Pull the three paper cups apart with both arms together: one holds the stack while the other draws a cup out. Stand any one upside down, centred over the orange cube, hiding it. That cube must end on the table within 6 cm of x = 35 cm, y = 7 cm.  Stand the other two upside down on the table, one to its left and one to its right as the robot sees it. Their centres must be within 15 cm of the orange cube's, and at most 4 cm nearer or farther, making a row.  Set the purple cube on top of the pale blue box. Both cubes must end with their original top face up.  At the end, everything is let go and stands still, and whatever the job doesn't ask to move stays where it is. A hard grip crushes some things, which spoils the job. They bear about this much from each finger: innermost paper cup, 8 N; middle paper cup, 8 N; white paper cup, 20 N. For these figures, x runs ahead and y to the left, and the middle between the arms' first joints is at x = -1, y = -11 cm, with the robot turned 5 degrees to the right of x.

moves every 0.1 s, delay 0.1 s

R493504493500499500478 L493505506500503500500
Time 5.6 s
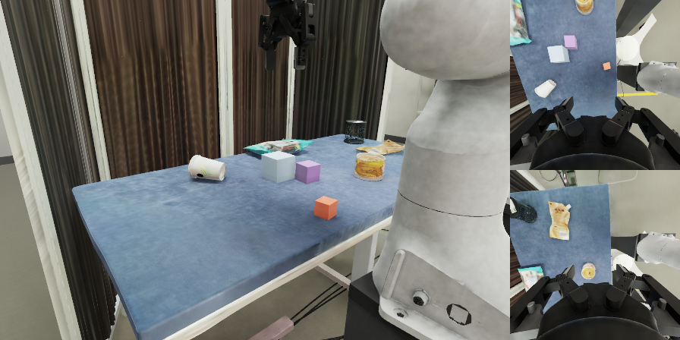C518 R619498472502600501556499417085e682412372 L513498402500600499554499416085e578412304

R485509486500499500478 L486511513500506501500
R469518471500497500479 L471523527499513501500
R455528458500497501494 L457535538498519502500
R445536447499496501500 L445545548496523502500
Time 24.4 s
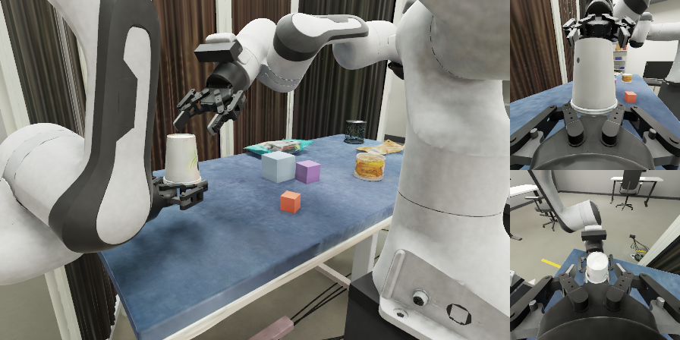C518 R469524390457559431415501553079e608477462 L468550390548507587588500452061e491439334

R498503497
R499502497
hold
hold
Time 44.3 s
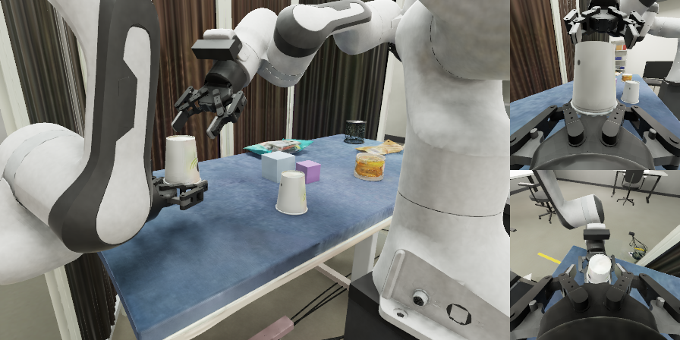C518 R469525385458564436415496552079e605467457 L468550390548507587588500452061e491439334

R478524485495501499500
R480521488496501499500
R482518491496501500500
R483517493496501500500
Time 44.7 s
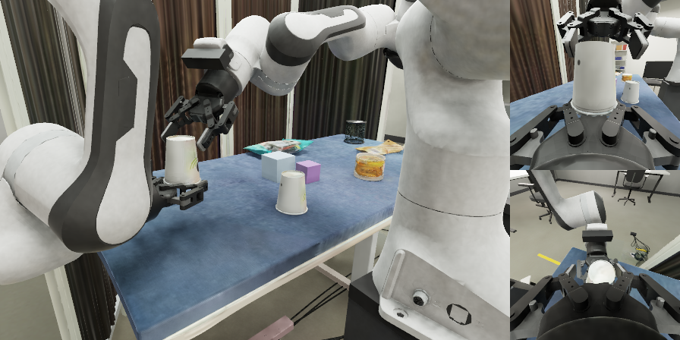C518 R465529380458564436415497552079e601470453 L468550390548507587588500452061e491439334

R484516493496501500500
R485517493496501499500
R486516495496501499500
R488516497496501499500
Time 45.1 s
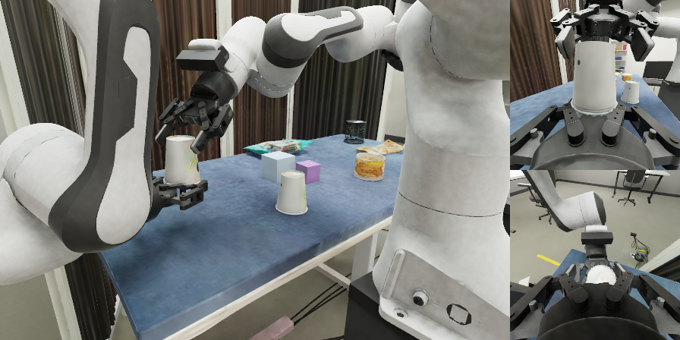C518 R463530378458564435414496552079e599471451 L468550390548507587588500452061e491439334

R490515500496501499500
R491515501496501499500
R492515501496501499500
R492515501496501499500
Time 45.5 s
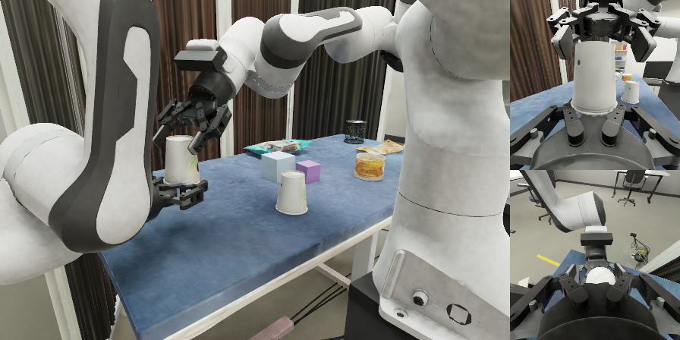C518 R462530377458564435415497552079e598473450 L468550390548507587588500452061e491439334

R493514500497501499500
R494510499
R496505499
R498499499
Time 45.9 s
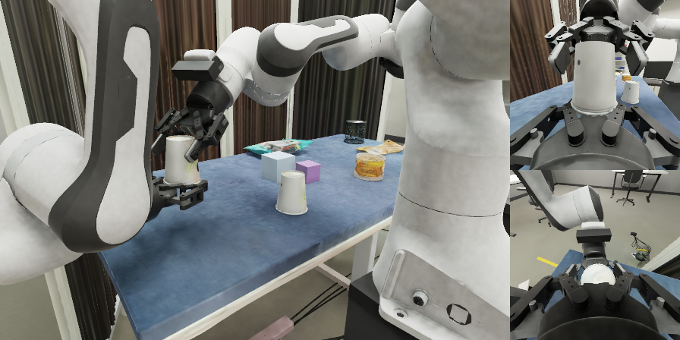C518 R461534377458563434416499553079e597475450 L468550390548507587588500452061e491439334

R500496500
R502495501
R502496501
R503496501
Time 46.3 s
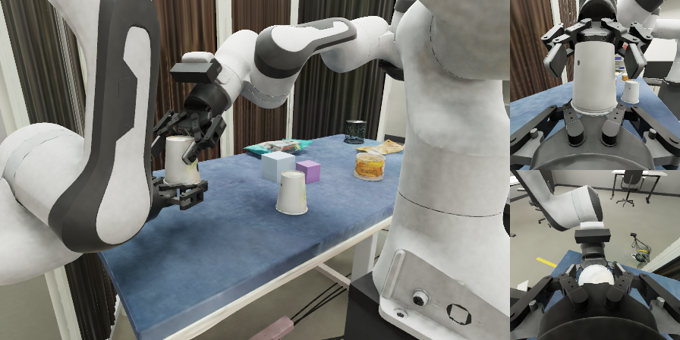C518 R460534377458562434415499553079e597476449 L468550390548508587588500452061e491439334

R503497501
R503498501
R503499502
R504500502
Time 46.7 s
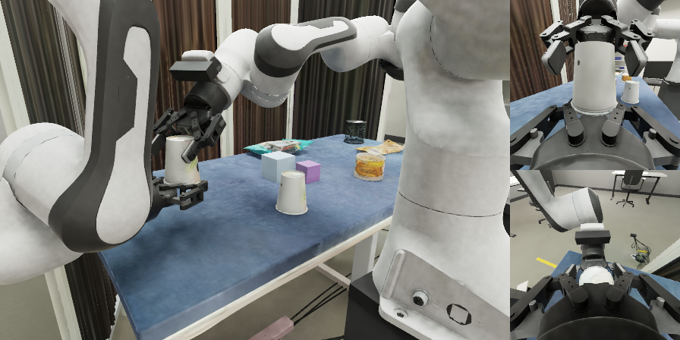C518 R460533377457562434415498553079e597476449 L468550390548508587588500452061e491439334

R504500501
R504501501
R503501500
R503502500
